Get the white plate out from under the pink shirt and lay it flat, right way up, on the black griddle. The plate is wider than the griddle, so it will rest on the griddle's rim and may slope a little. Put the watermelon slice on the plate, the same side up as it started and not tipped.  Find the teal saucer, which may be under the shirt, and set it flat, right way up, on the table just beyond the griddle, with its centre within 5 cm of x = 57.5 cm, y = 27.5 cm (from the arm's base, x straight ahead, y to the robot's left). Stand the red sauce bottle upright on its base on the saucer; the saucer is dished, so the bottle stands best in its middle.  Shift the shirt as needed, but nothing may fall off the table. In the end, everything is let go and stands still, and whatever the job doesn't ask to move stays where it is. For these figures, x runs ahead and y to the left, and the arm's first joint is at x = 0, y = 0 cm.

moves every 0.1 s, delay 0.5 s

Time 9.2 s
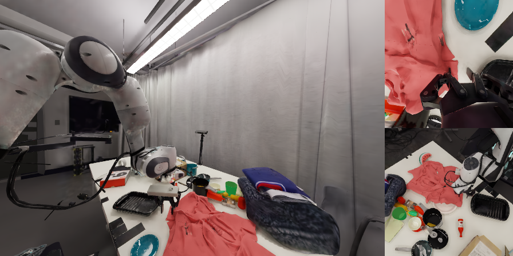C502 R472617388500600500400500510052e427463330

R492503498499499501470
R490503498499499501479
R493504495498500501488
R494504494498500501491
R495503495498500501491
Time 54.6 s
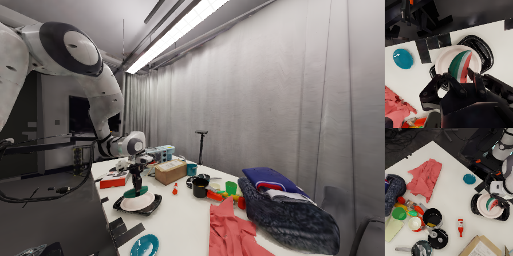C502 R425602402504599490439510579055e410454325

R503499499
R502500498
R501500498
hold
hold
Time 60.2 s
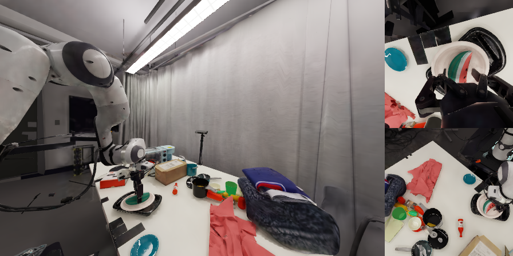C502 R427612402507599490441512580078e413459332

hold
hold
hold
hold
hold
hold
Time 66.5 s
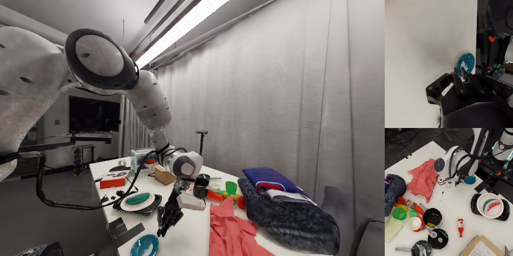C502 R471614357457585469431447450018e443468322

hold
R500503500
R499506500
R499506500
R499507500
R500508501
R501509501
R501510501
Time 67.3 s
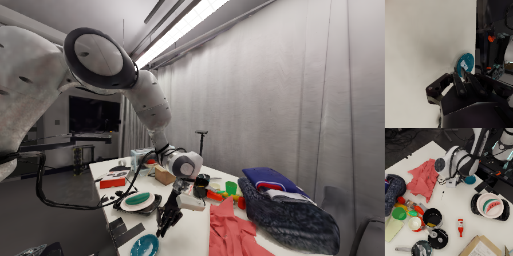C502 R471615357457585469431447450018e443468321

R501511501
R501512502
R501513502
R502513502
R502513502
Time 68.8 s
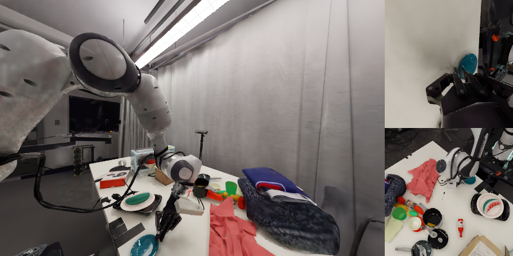C502 R470618356457585470431448450018e444469322

R498500498
R496500497
R494500495
R492500494
R492500494
R492501494
R492501495
R492501495
R492501495
R492501495
R494504497500500500482
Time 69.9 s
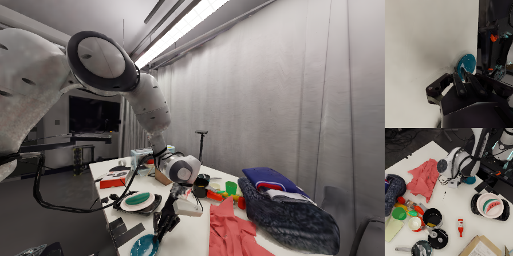C502 R467618354457585469431447451018e444468322

R496507499500500500482
R498507500500500500485
R499506501500500500493
R499506501500500500493
R499506501500500500493
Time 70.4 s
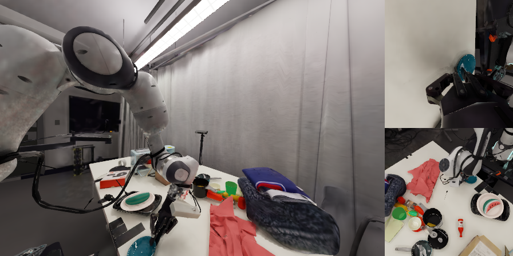C502 R465618352457585469431447450015e443467321

R499506501
R499506501
R499506501
R499506501
R499506501
R499506501
R499506501
R501501503499500502493
R502496504498500503493
R504491509496502506493
R507486514495504508493
R509484523494508510493
R509485528495511510494
R507487530496512510495
R504491524498509508495
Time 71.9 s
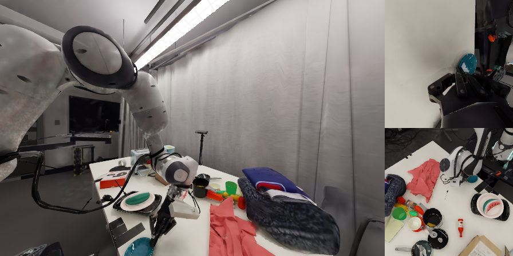C502 R465618352456583468432445452007e444468322

R502491521498508508495
R501490519499508508496
R501489519499508508496
R501488519499508507496
R501488519499507507496
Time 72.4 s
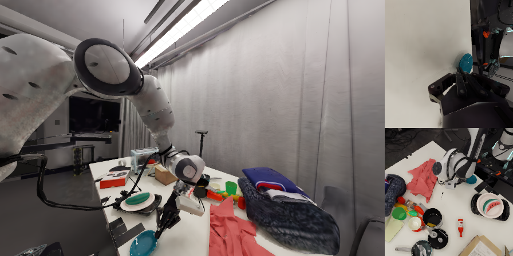C502 R469615358448579468431439461005e447472323

R501488518499507507496
R500488518499507507496
R500489515500506507496
R499490512500504506496
R498490510501503506496
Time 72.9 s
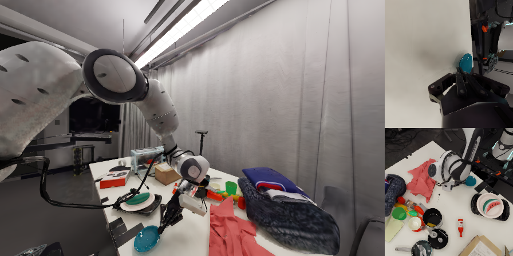C502 R470615361444577469431436466005e449475325

R497490509501503505496
R497490509501503505496
R497490509501503505496
R498491508501502504496
R499494505500501503496
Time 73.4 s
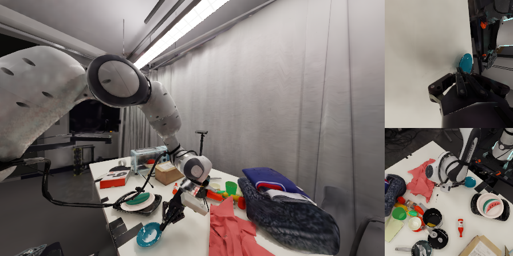C502 R471614363441576470431435470005e450477325

R499498503
hold
hold
hold
hold
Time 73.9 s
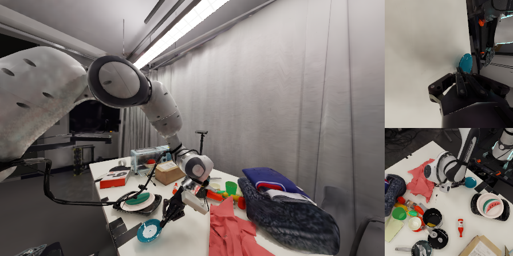C502 R470611366438573472433432471005e451477325

hold
hold
hold
hold
hold
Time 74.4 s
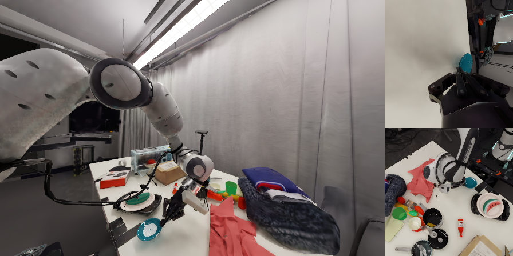C502 R470612366437573472433431471005e451478325

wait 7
R501497506500504500496
R503494514500508500496
R506489531500518500496
R510485545500526501496
R512483555500531501496
R513483559499533502496
R507486562499534502496
R503490565499535502496
R495496567499534501496
R489500567499533500496
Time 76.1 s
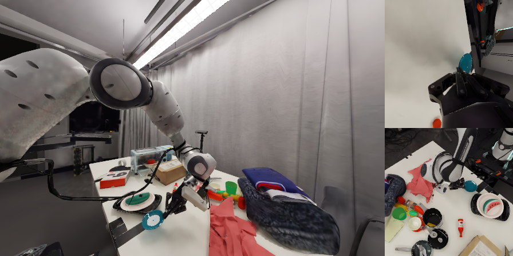C502 R472607380433573490428432488005e451478325

R480503564498531500496
R472506559498529500496
R466507555497527499496
R464506551497527498496
R469512542497523498496
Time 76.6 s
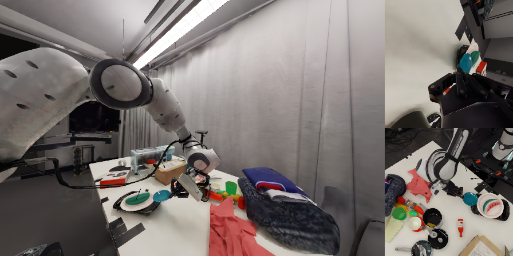C502 R472601405432571520431429518005e450478326

R474520532497520498496
R486530516497514498496
R495538504497509498496
R502540498497506498496
R504539497498504499496
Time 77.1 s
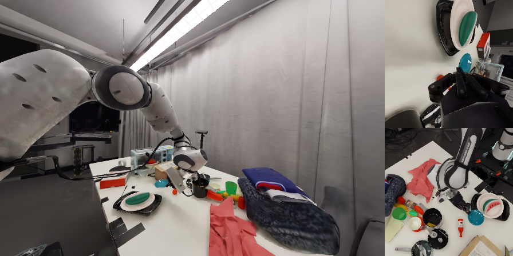C502 R460602428440569539441428536005e447477330

R504532499499503499496
R505526501
R506519503501502498496
R507516503501501497496
R506513503501501497496
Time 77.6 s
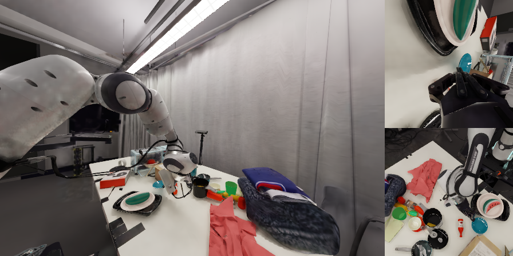C502 R455612431444571543445430545005e446480334

R506511502501501497496
R505511502501501497496
R505511502
R504511501
R503510501
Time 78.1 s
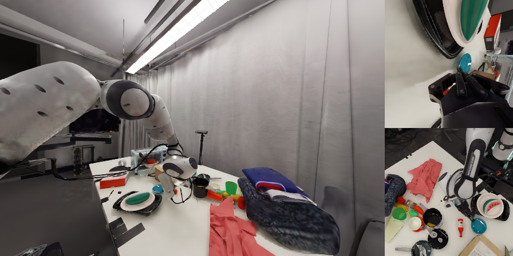C502 R455615431444571543446429546004e448482335

R501507501
R500503502
R500500502
hold
hold
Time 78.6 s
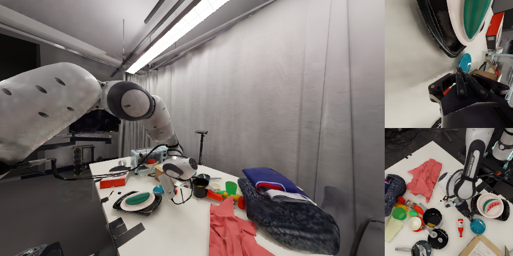C502 R457617431446572544445430546004e448483335

hold
hold
hold
hold
hold
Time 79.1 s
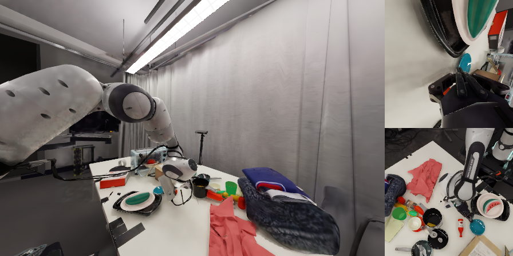C502 R457618432446572544444431546004e448484336

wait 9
R501499498500500500514
R502498497500500500509
R506495494500500500515
R510492490500500500506
R509492491500500500507
R505494491
R500496492
R497497493
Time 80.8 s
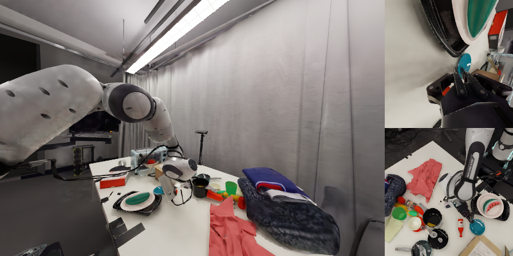C502 R457617432447572544444431546016e449484335

R497498494
R497497494
R497497495
R499498496
R500499497
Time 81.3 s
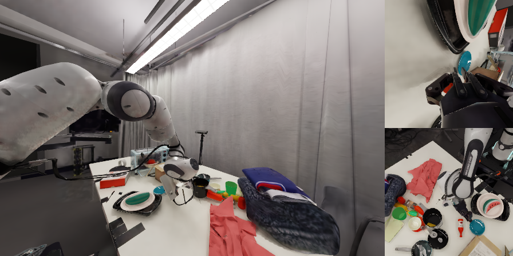C502 R460616431448572545445431546021e449483334

R500500498
hold
hold
hold
hold
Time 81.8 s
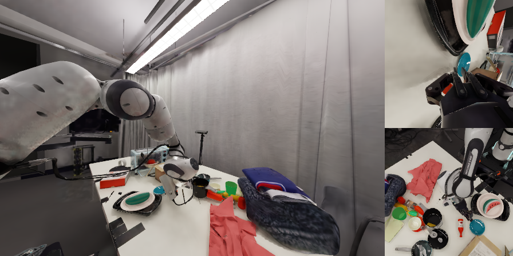C502 R459615430447572545445430546021e448482334

hold
R502496499
R504491497
R512474492499499500500
R518458486
R521459491492492494506
R520466497486485488506
R515479509481480483511
R511491521480478481507
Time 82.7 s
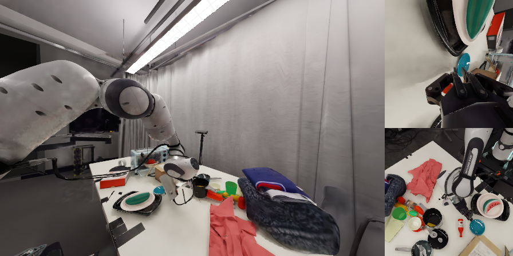C502 R461613429446572544444430544021e447480333

R509501528479477480511
R511508530479476480506
R515513531479477480511
R518517532480477480507
R519519533480477480511
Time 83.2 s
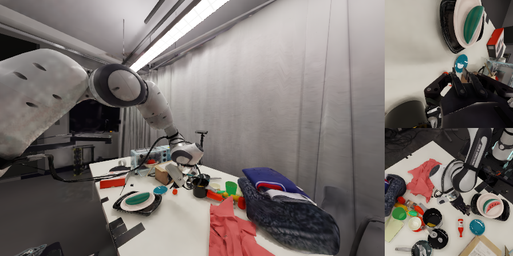C502 R467601426452586517422449538035e441477336

R518518534480477480506
R516517534483479482509
R514517533485482483500
R512516529490487487500
R510515524493491490500
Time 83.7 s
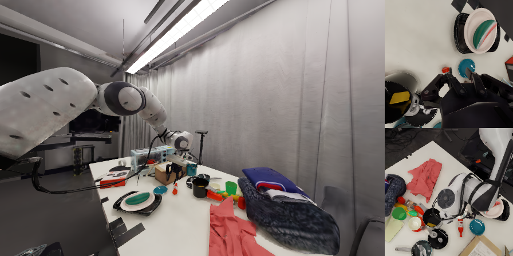C502 R469600431474595482405477519048e434484348

R508513519497495494500
R507511515499497497500
R505509513
R503508511
R501509510
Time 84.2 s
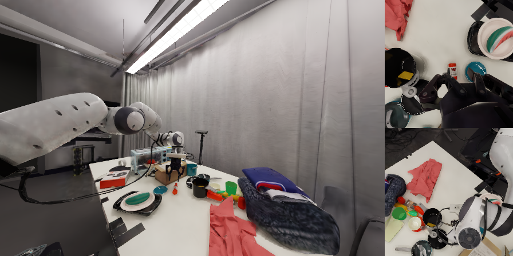C502 R472602437499592460400497497058e428500359

R499509510
R499508509
R499505508
R500500507
R501497504
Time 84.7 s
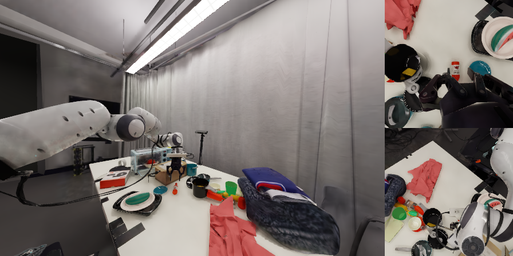C502 R474603438501591458400500496058e428507362

R501496502
R500497500
hold
R500500498
R499500498
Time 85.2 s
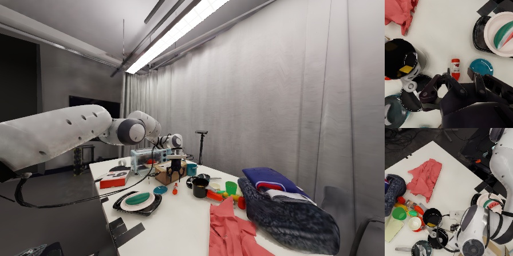C502 R474606440502591459400500495058e427510363

R499500498
R500500498
R500500498
R499500498
R499500498
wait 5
R500508498
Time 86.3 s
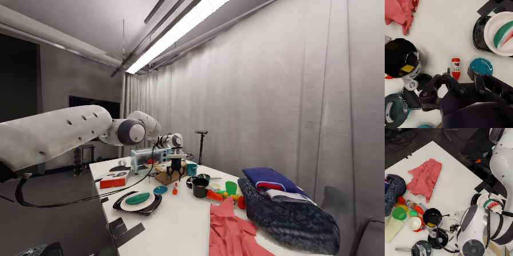C502 R474605441502591459400500495058e427510363

R501517496501498500500
R501518497
R501521499
R501520501
R501519503
R502515504
R503515506
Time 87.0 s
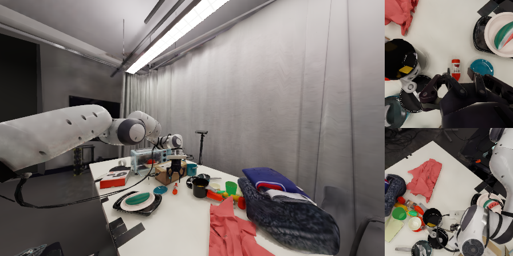C502 R474608439502591458400500494058e428510363

R503516506
R503518507
R503519507
R503519507
R503518508
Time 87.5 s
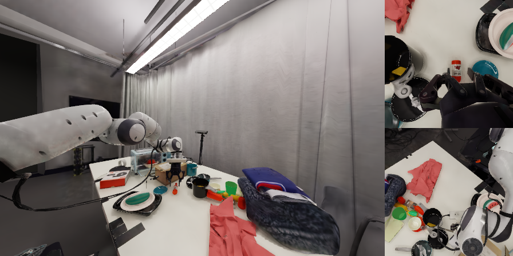C502 R474612438502591458400499493058e428510363

R504515508
R504512508
R504510509
R504508509
R504508509
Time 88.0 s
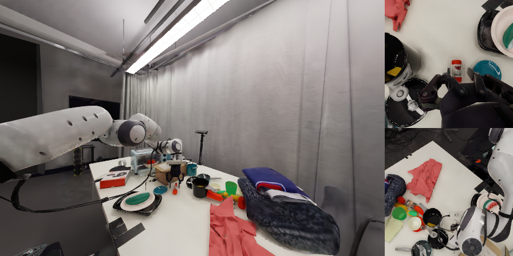C502 R473616437502590457400499493058e428511363

R504508509
R503508508
R502506506
R502504505
R501501503
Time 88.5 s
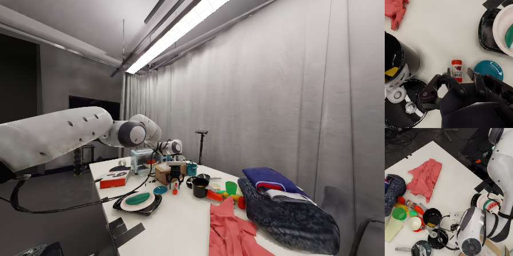C502 R474617437502591458400499493058e428513363

hold
hold
R499498499
R499498498
R499499497
